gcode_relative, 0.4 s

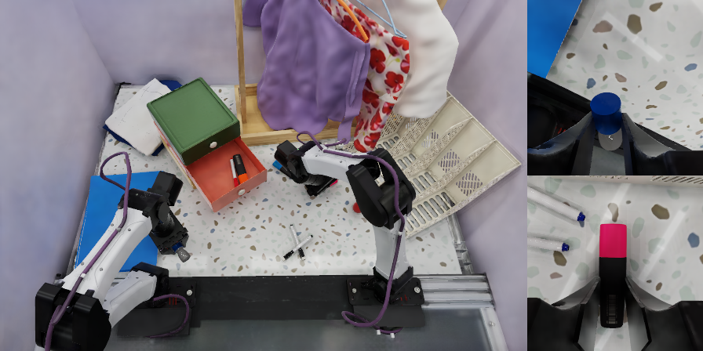R 324 -167 18, 32 -58 -75, -87 -50 1, 27. L 113 255 81, 8 7 -99, 61 -80 -1, 27. Camera -157 31 973, 48 -1 -88, -1 -100 1

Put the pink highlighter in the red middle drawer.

T1 G91 G1 X-2.4 Y3.0 Z20.6 A0.2 B-0.3 C0.1 S0.0
T2 G91 G1 X0.0 Y0.0 Z0.0 A0.0 B0.0 C0.0 S0.1
